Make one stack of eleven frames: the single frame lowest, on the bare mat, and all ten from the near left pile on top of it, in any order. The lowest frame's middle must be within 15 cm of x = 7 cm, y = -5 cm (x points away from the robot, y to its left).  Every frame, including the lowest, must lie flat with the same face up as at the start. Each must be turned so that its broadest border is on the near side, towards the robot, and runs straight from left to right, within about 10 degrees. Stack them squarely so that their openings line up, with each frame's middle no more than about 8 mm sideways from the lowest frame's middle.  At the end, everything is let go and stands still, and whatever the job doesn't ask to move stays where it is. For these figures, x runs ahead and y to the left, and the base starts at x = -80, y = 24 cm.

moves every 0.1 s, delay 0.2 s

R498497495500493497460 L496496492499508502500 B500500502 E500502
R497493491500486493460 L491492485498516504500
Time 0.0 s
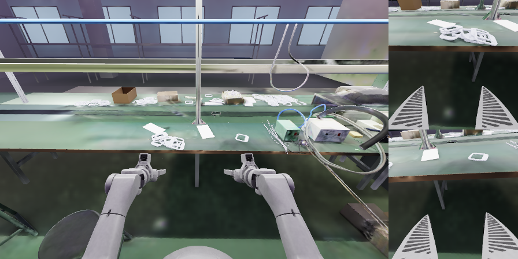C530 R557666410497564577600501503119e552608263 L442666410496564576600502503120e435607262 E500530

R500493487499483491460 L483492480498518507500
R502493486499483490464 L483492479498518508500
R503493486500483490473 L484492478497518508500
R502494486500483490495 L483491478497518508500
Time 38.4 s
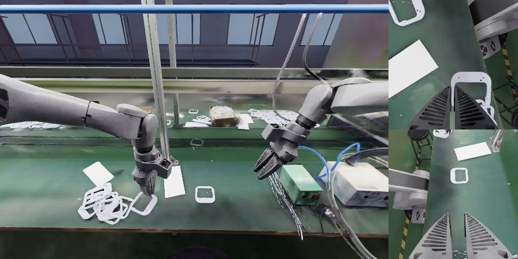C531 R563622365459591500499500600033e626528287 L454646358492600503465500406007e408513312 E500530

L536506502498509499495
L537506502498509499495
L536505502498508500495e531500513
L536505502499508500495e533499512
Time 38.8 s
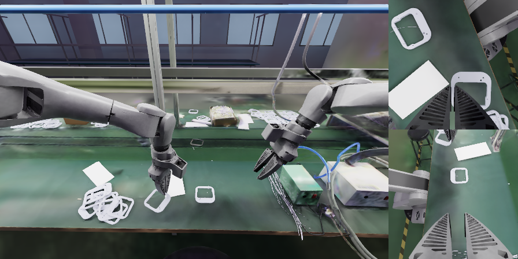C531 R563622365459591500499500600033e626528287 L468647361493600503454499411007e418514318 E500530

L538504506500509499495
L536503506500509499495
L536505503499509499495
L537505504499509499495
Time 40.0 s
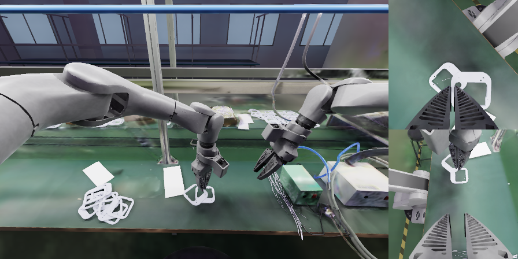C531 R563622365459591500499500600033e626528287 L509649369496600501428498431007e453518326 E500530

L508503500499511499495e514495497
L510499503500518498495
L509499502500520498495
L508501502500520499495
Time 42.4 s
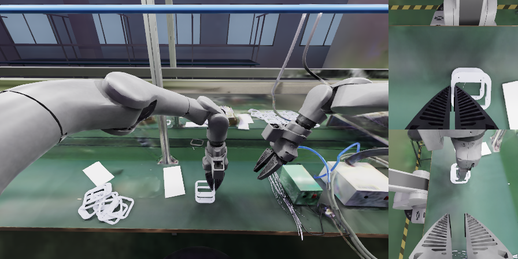C531 R563622365459591500499500600033e626528287 L521651370503600499400503500007e470523323 E500530

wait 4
L500505500
L500509500
L501510500
L502508499
L501506499
L501505500
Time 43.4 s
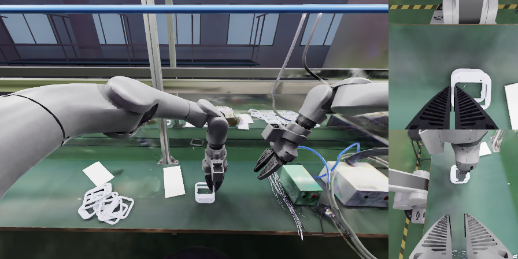C531 R563622365459591500499500600033e626528287 L521654370502600499400502501007e470525323 E500530

L501505501
L501506501
L501506500
L501503500
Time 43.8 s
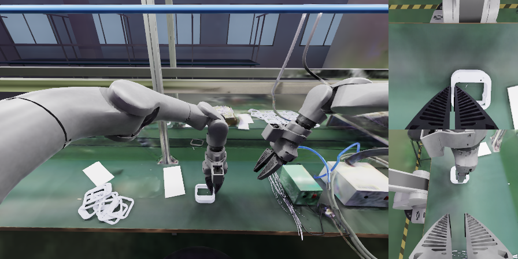C531 R563622365459591500499500600033e626528287 L521656370502600499400502501007e471526323 E500530

hold
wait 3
L500500500500500500514
L500500500500500500513
L500500500500500500510
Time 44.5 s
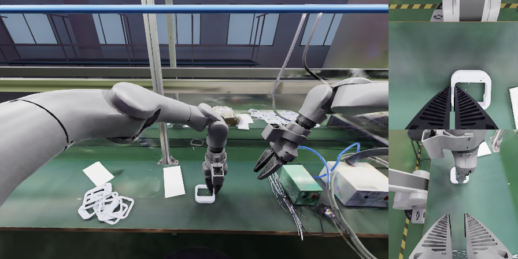C531 R563622365459591500499500600033e626528287 L521657370502600499400502501007e472527322 E500530

hold
hold
hold
L499490500500502500506
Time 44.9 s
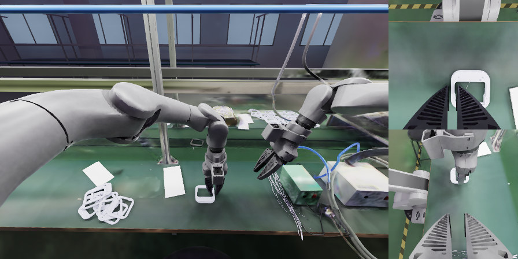C531 R563622365459591500499500600033e626528287 L521657370502600499400502501018e471527322 E500530

L498480500501503500506
L493477501501504500500
L488479503501504500500
L477484502501507501500
L467488501501510502500
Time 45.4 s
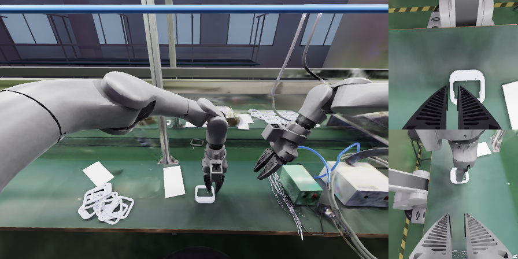C531 R563622365459591500499500600033e626528287 L520652369502600499400502506023e468522323 E500530

L476492501501507501500
L476494501501508500500
L468497499501510501500
L463497499500511502500
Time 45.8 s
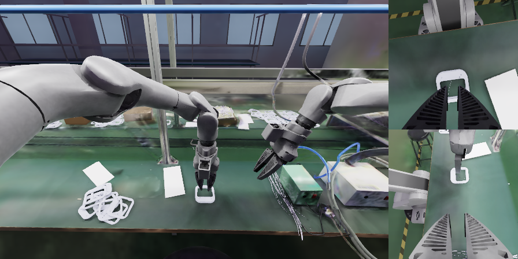C531 R563622365459591500499500600033e626528287 L510648368501600500402501518023e461516324 E500530

L464496499500511501500
L463497498501511501500e470494501
L464497498501511502500e470495500
L465498497500511501500
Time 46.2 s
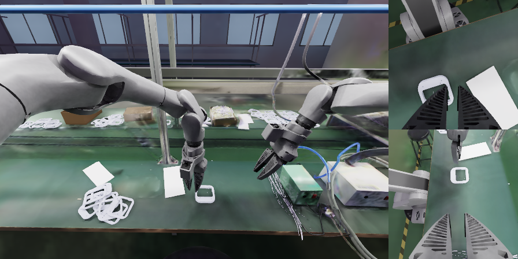C531 R563622365459591500499500600033e626528287 L496648368498600501406498534023e452512325 E500530

L464499497499511501500
L464497498500511501500
L465497498500511501500
L465497497500511501500
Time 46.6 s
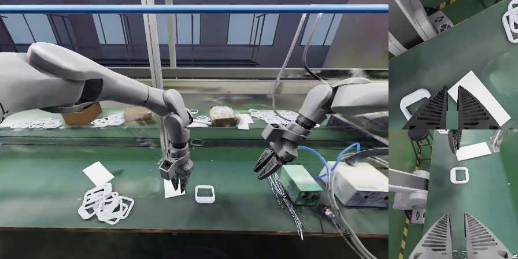C531 R563622365459591500499500600033e626528287 L481649367496600502413496549023e442511324 E500530

L465497497500511502500
L465497497500511502500
L465497497500511501500
L466498497499510501500
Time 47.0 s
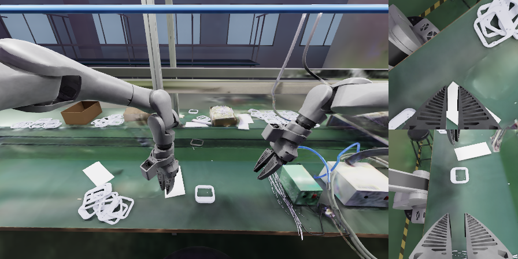C531 R563622365459591500499500600033e626528287 L466648365494600503423493563023e432509322 E500530

L466498497499510501500e483489492
L465497497500511501500e484486490
L469494502501512501500
L470495502501511501500
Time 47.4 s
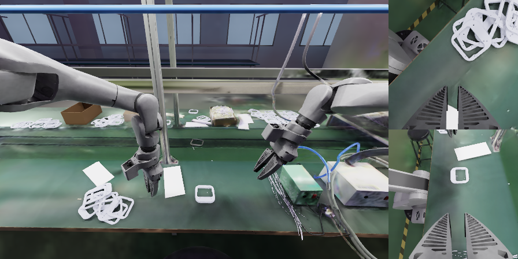C531 R563622365459591500499500600033e626528287 L451649363491600502435493575023e424507319 E500530

L468497500500511501500
L470497499500510500500
L485497501500506499500
L489498502500509500500e498490495
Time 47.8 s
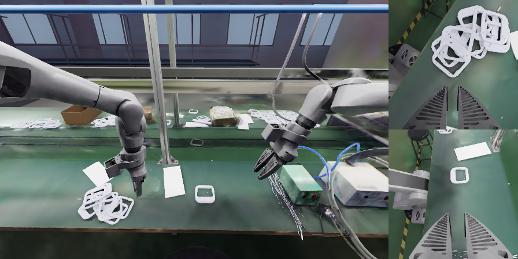C531 R563622365459591500499500600033e626528287 L436649362489599503449492585023e417503315 E500530

L486500502500513501500e500490496
L492497504501511501500
L497497504500513501500
L498499502499517502500
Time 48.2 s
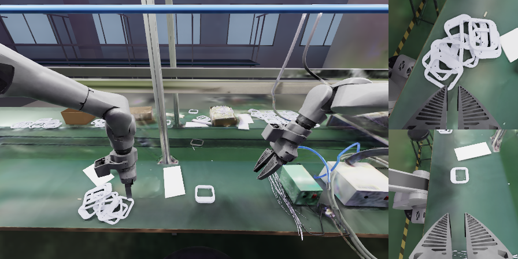C531 R563622365459591500499500600033e626528287 L428649361487599503461492592023e415501313 E500530

L501500502499520502500
L501500502499520502500
L501501502498519502500
L501501502498520503500
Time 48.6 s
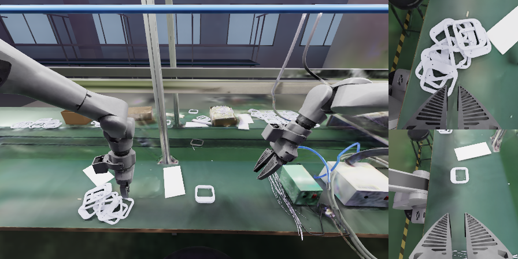C531 R563622365459591500499500600033e626528287 L425650362484599505484493598023e417499313 E500530

L502502501499514502500
L503502500499507500500
L501503500499505500500
L500503501500505500500
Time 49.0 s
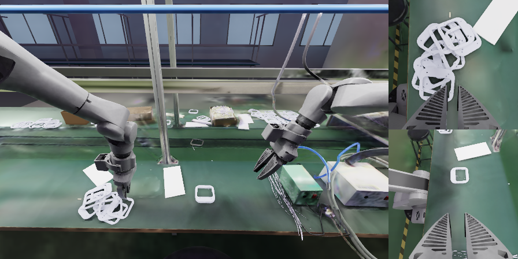C531 R563622365459591500499500600033e626528287 L424651362481598506506495600023e420497314 E500530

L500503501500505500500
L500503501500504500500
L502502501
L503501500
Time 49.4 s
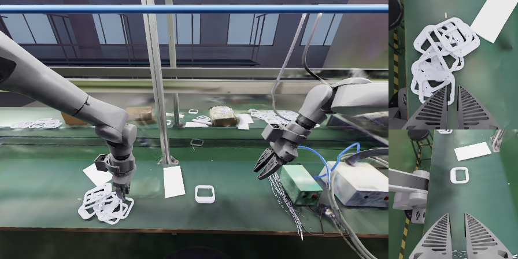C531 R563622365459591500499500600033e626528287 L423653362481598507512496599023e420497314 E500530

L503501500
L503500500
L503500500
L503500500
L502500501
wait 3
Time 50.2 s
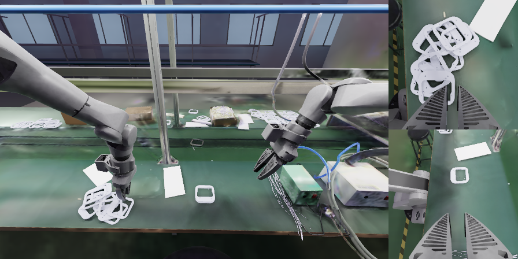C531 R563622365459591500499500600033e626528287 L424653362481598507513496599023e421498315 E500530

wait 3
L500502501
L499505502
L498507501
L499507499
L499506499
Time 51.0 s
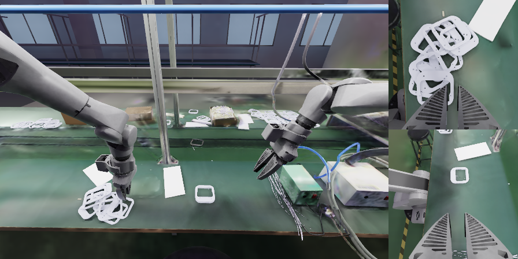C531 R563622365459591500499500600033e626528287 L424654362481598507513495599023e421498315 E500530

L499505500
L499504500
L499503499
L499503499
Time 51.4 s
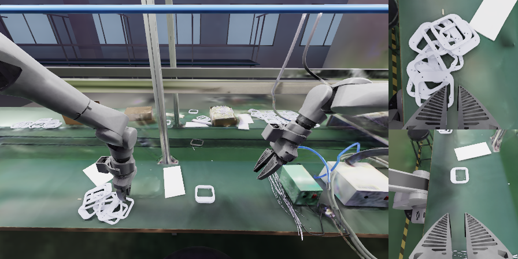C531 R563622365459591500499500600033e626528287 L423656362481598507513496599023e421500316 E500530

L499502499e495506500
L499502499499500501478e495505500
L497502496499499501478
L497502497499499500495
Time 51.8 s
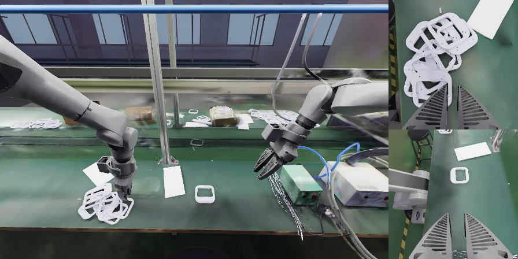C531 R563622365459591500499500600033e626528287 L424656363482598508514495599015e420501316 E500530

L498501498499499500495
L499500499499499500495
L500496499
L500492499
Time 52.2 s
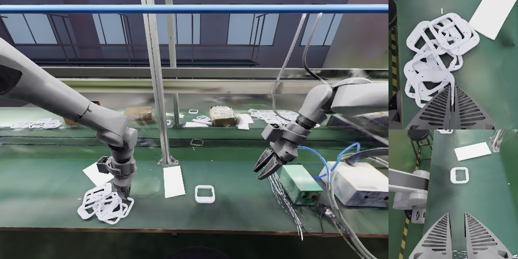C531 R563622365459591500499500600033e626528287 L423657363481598507514496599007e419501316 E500530

L501485500
L501479501500500498495
L501472502499500494495
L502468504498501490495
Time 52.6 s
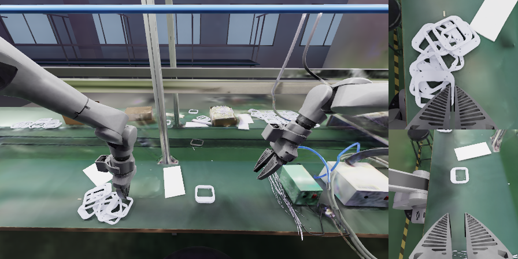C531 R563622365459591500499500600033e626528287 L423653362481598505513497599007e418499314 E500530

L503478506499501493495
L502490508
L501497504
L501497503
